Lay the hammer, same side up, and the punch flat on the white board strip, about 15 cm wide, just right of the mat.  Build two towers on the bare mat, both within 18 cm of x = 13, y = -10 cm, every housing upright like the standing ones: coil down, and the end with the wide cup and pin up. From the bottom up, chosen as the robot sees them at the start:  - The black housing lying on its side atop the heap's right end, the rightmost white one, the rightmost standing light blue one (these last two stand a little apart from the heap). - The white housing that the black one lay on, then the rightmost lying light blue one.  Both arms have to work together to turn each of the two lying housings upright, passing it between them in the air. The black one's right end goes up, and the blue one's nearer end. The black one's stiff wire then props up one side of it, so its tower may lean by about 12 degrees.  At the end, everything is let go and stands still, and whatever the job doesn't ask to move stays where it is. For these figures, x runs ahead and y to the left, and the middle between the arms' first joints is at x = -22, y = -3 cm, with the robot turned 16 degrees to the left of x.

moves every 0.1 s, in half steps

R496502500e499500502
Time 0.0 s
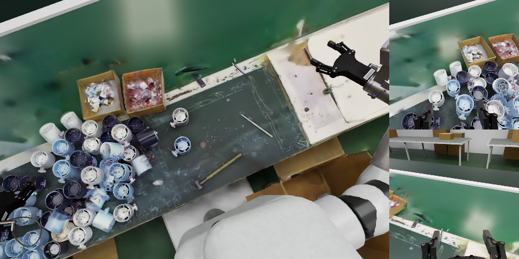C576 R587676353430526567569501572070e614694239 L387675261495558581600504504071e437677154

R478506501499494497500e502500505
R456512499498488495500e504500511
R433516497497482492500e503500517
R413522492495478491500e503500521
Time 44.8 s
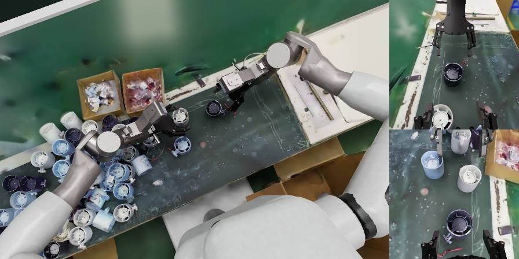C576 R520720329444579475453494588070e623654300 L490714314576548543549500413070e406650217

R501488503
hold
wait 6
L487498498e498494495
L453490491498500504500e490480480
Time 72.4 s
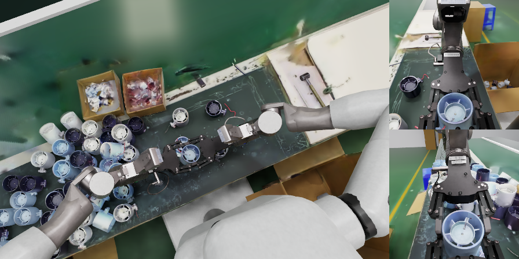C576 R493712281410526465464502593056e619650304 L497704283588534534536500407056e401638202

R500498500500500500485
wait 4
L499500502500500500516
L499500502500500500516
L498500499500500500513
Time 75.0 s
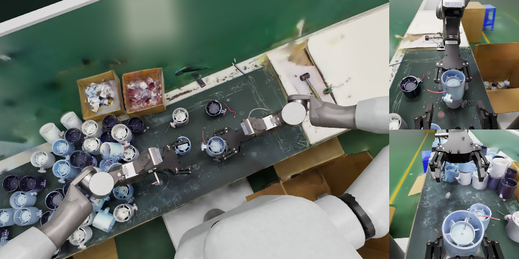C576 R514720289414538466463500593056e631643295 L497704283588534534536500407070e401638202

R529514509503500493490
R518516509
R511520505
R506518501499500497490
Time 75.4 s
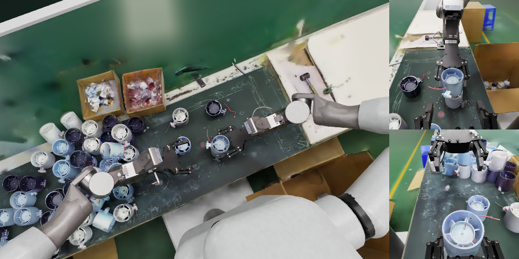C576 R517722291415540467464500593056e632643294 L497704283588534534536500407070e401638202

R505516498
R505514498
R504512497
R504512497501500498490
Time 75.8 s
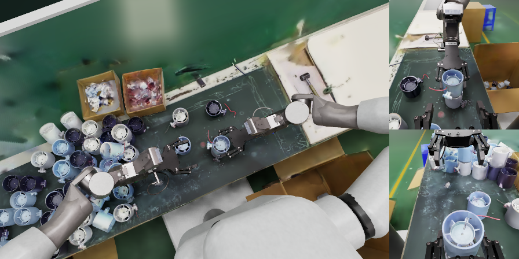C576 R518724291415541467463500593056e631643295 L497704283588534534536500407070e401638202

R503512499
R503510499
R501506498
R501504498
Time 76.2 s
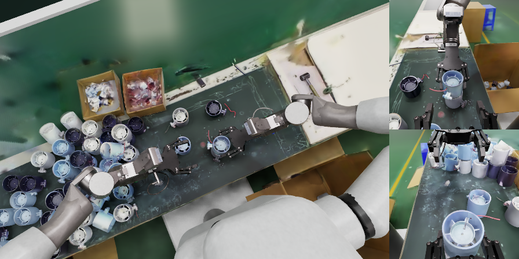C576 R519726291415542467464500593056e631644295 L497704283588534534536500407070e401638202

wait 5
R501504498
R500510500
R500508500501500498515
R500504500501500498515
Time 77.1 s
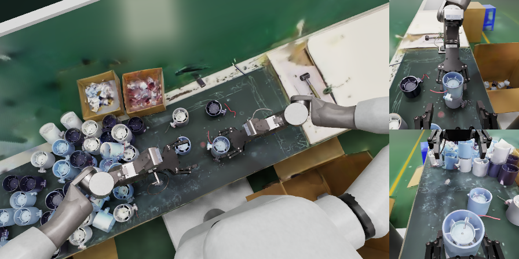C576 R519727291416542467464500593063e630644296 L497704283588534534536500407070e401638202

R500500500500500500513
R500500500
hold
hold
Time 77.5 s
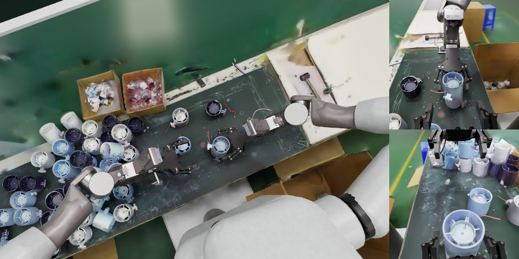C576 R519727291416542467463500593070e630644296 L497704283588534534536500407070e401638202

hold
R514492504
R526486510
R543476520
R547472522
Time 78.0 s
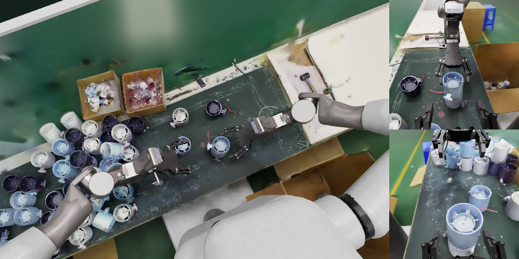C576 R525725292416542466463501593070e634642292 L497704283588534534536500407070e401638202

R537476520
R516472512
R504466506
R498448504
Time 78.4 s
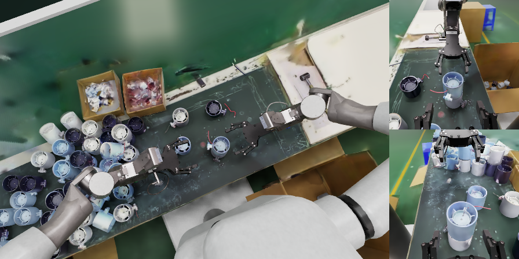C576 R528719294416542466463501593070e638639288 L497704283588534534536500407070e401638202

R499436502
R498454504
R498482504
R499496502
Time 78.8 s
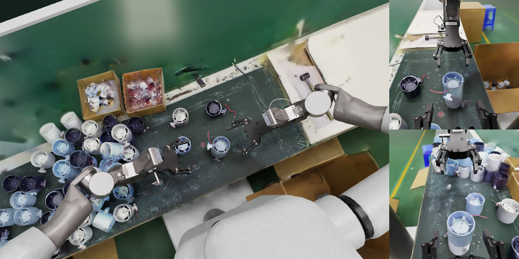C576 R528712294416542467463500593070e640637284 L497704283588534534536500407070e401638201

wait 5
L489502504499500502500e499496497
L455504510498500508500e498484490
L408504521497496516500e499470475
L366500527495492520500e498462462
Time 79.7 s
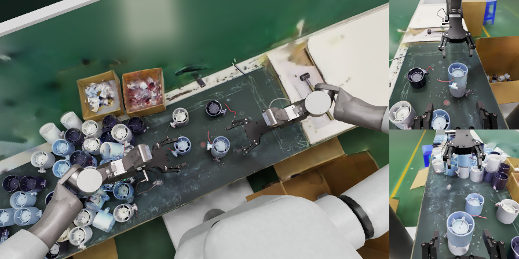C576 R528712294416542467463500593070e640637284 L486704284585540533536501407070e401635198

L335488526494488522500e502460450
L318470520492484521500e503462442
L317450513493482514500e507470439
L331436502496482509500e510480441
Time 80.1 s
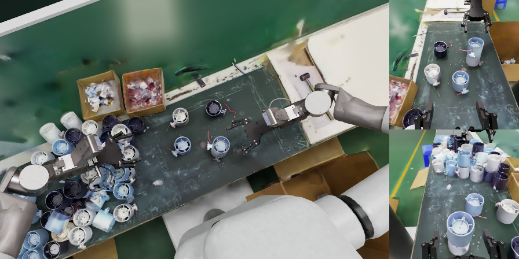C576 R528712294416542467463500593070e640637284 L452697286578550538543501410070e402628187

L352434490498482504500e511490443
L382436484500486500500e511498452
L413448483501488498500e508502464
L447466490501492498500e506502478
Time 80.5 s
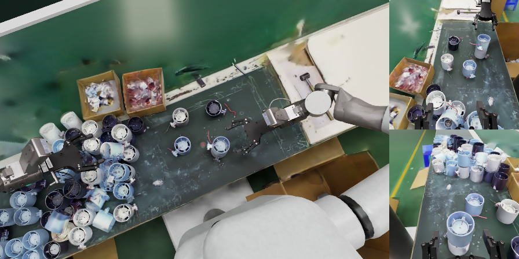C576 R528712294416542467463500593070e640637284 L431686283575550544550501413070e404627179

L478486496e502502492
L493498501
hold
hold
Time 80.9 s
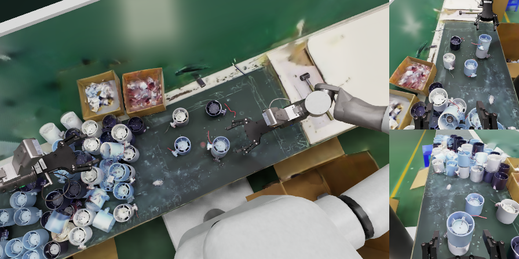C576 R528712294416542467463500593070e640637284 L429685283574550545551501414070e404627178

hold
hold
R488492507501504494500
R474482517502508487500
R455472530504512482500
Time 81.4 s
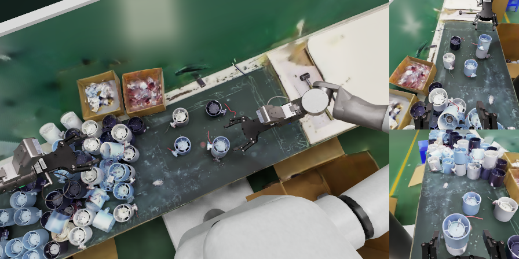C576 R525711297418549471468503595070e640636285 L429685283574550545551501414070e404627178

R445472538506514478500
R458476522506508487500
R457486522506508487500
R448498535504514478500
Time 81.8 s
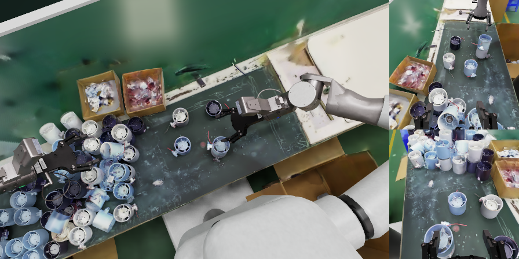C576 R517709303423561480478504597070e637636289 L429685283574550544551501414070e404627178

R454492523505508485500
R452496522505508485500
R446510534505514476500
R453504524505508485500
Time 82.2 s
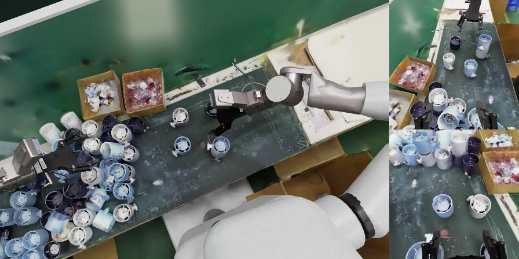C576 R509710309431571487487505599070e629637298 L429685283574550544551501414070e404627178

R457516522506508487500
R456534532505512480500
R453532524504510482500
R459532521502508486500
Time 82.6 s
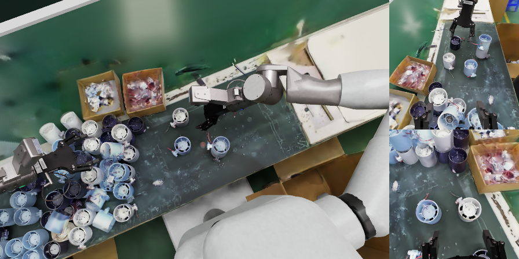C576 R500715315440580495495502600070e616639308 L429685283574550544551501414070e404627178

R468536516502506487500
R473534516503506488500
R479528512502506490500
R481522507501504494500e471522511
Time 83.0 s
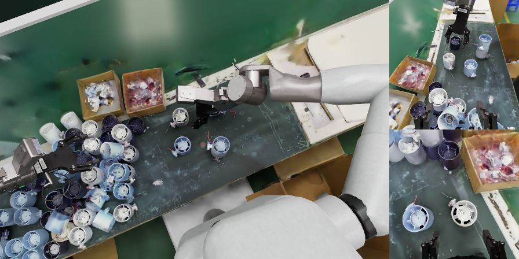C576 R495720318446584499500501600070e608641312 L429685283574550544551501414070e404627178

R489514504e485518504
R491512505499502497500
R492514507502502496500
R490512506502502496500
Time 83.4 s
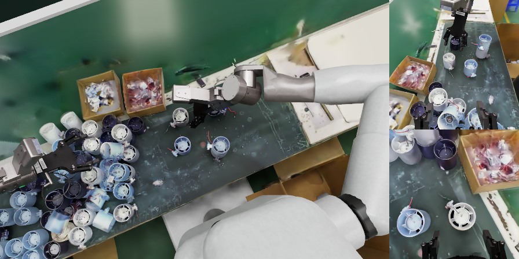C576 R493723319448585500501501600070e605644313 L429685283574550544551501414070e404627178

R492512503
R492510503502502496500
R494510504
R492510503499502497500
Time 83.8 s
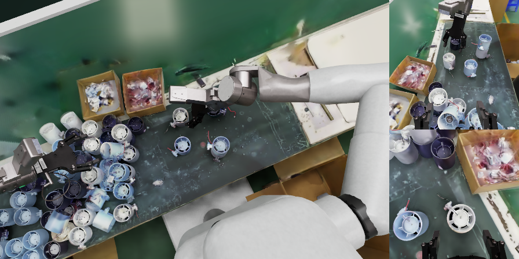C576 R492724320449586501502500600070e603644314 L429685283574550544551501414070e404627178

R494508504
R495504502
hold
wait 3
R491518500
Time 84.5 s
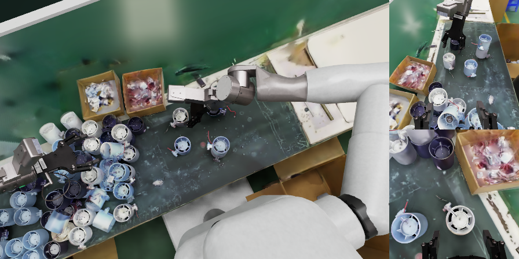C576 R491725320450586501503501600070e601645314 L429685283574550544551501414070e404627178

R484534501
R481540498
R483540499
R485534499
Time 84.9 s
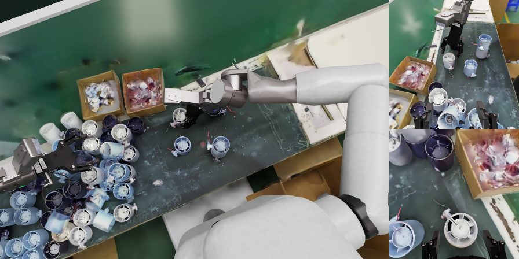C576 R487732320450586501503501600070e596648315 L429685283574550544551501414070e404627178

R487532500
R487528500
R487526498
R494514499503500499471
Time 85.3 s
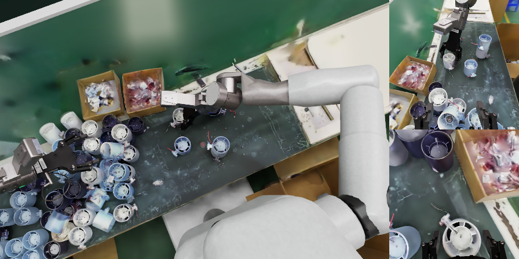C576 R485737320450587501503501600065e593651315 L429685283574550544551501414070e404627178

R498506499503500499471
R501502498500500500480
R499502497500500500486
R501502498500500500486
R501502498500500500486
R501480498
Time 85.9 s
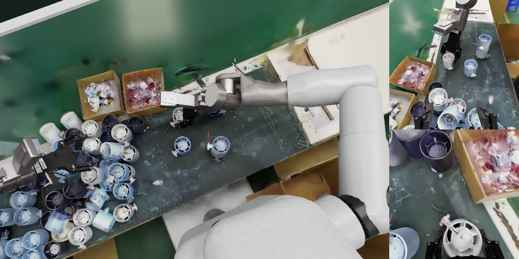C576 R485737321450587502504500600056e593651315 L429685283574550544551501414070e404627178

R501460498
R496422505
R497400507
R494430508
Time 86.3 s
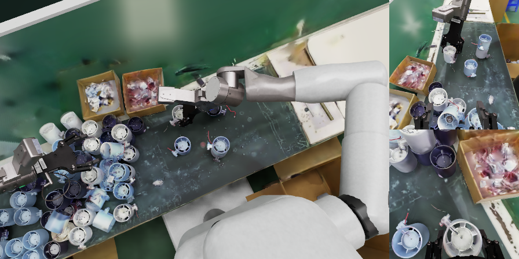C576 R485726319451587501503501600056e595646315 L429685283574550544551501414070e404627178

R496470509
R500496504
R500496504
R500496504
R501498503
hold
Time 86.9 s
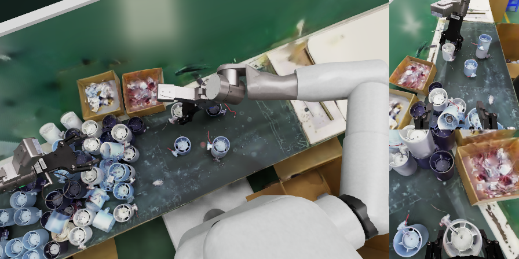C576 R485722320450587502503500600056e595645316 L429685283574550544551500414070e404627178

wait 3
R520486505502498496490
R538472509506498492490
R555466515510498489490
R562466514511498490490
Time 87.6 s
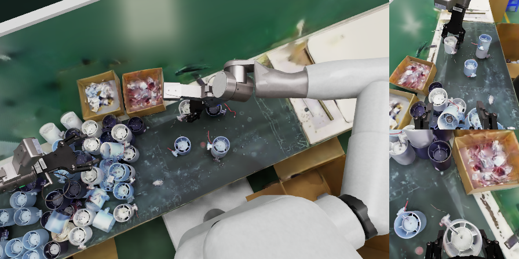C576 R493717322455589505502496600056e600641315 L429685283574550544551500414070e404627178

R567468516511498490490
R540480508506498492490
R538498509506498492490e518472495
R545510508506496492490e520472494
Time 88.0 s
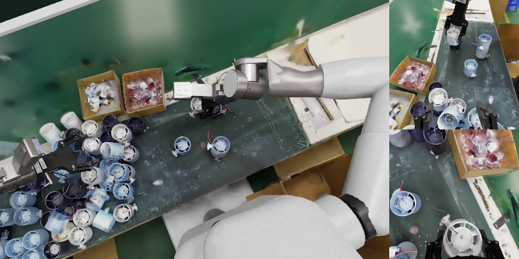C576 R503715324461592509500490600056e606636313 L429685283574550544551500414070e404627178

R549510510508498493490
R539506507508500493490
R530506503505500494490
R518512504
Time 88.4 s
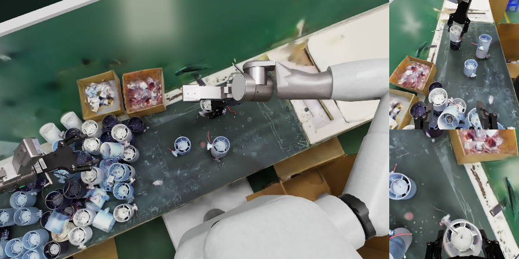C576 R510716325465593513499486599056e610634312 L429685283574550544551500414070e404627178

R511516505e500486500
R508518502e496484503
R508512506
R505510504
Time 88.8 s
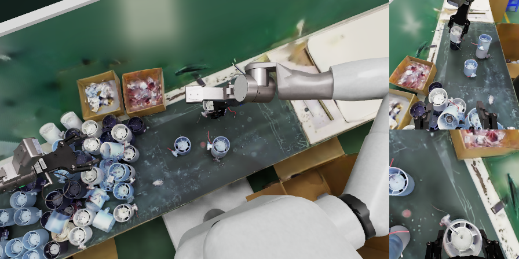C576 R512719325465593513499486599056e610632312 L429685283574550544551500414070e404627178

R503510504501498498490
R504510502
R504510502
R502508501
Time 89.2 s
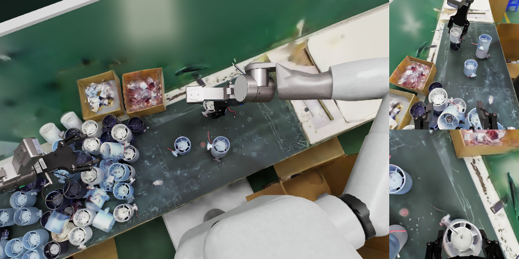C576 R512720326466593513498485599056e610632312 L429685283574550544551500414070e404627178

R502506501
R500504500e495492502
Re495492502
hold
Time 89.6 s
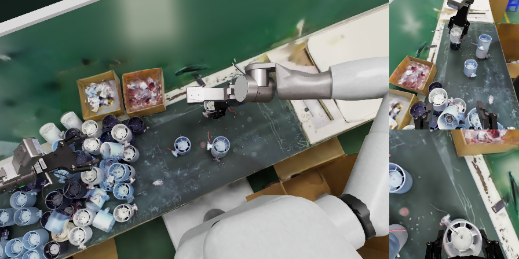C576 R513721326466593513498486599056e610631312 L429685283574550544551500414070e404627178

hold
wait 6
R500506500
R498510499
R501510498500500500516
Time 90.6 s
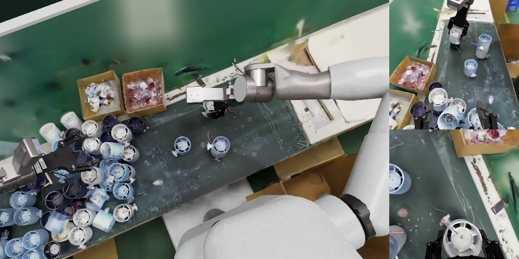C576 R512722326466593513498486599056e609631312 L429685283574550544551500414070e404627178

R501506498500500500516
R501502498500500500513
hold
hold
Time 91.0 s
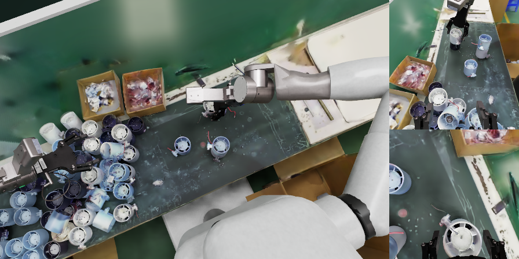C576 R512722326466593513498485599070e610631312 L429685283574550544551500414070e404627178

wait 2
R505486498
R511472496
R518448495
R521432492
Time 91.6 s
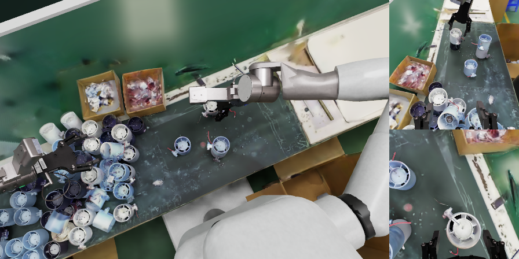C576 R515718325466593512498486599070e612630311 L429685283574550544551500414070e404627178

R500446482498496504500
R477468469496490505500
R461486451492482507500e480480510
R451490444491480509500e474482512
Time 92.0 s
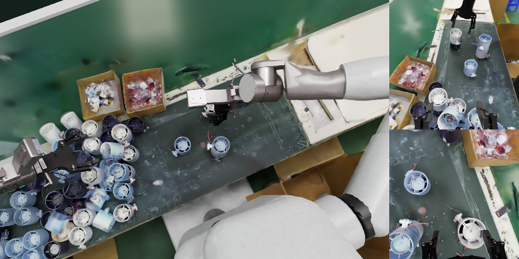C576 R511710319462592507492489599070e613626310 L429685283574550544551500414070e404627178

R460494448490482506500
R459508447490480506500
R459522447492480507500
R459530445490482506500
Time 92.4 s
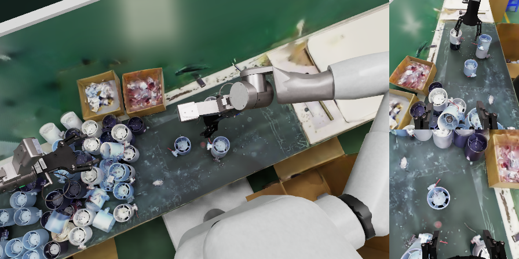C576 R501712307456590495478495597070e607626313 L429685283574550544551500414070e404627178

R469538454491486505500
R477540465494488504500
R484538473495490502500
R486532478495492502500
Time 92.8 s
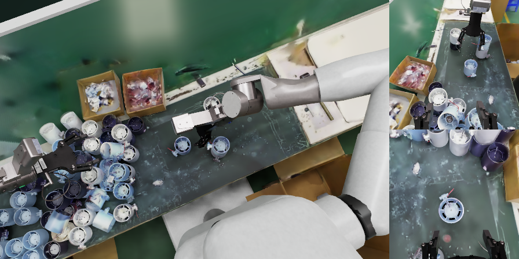C576 R496719300454588488470498595070e602630315 L429685283574550544551500414070e404627178

R489526481496494500500
R496514489
R495510491
R494512493499498502500
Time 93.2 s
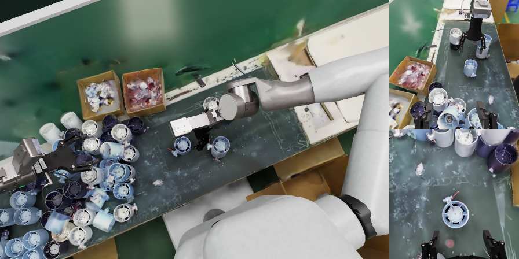C576 R495721298454588486468499595070e599631316 L429685283574550544551500414070e404627178

R493514492
R496512494497498501500
R496510494
R498510495
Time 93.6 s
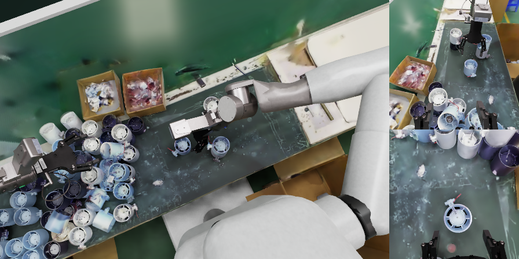C576 R494724297453587484467500594070e598633316 L429685283574550544551500414070e404627178

R496510494500498500500
R495510496
R498506499
hold
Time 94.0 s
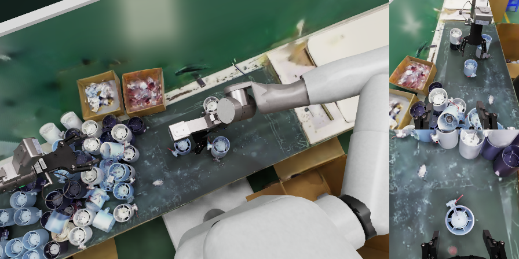C576 R494725296453587483466500594070e597634317 L429685283574550544551500414070e404627178

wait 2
R493516497500498500500
R486532493
R485540491
R484538492
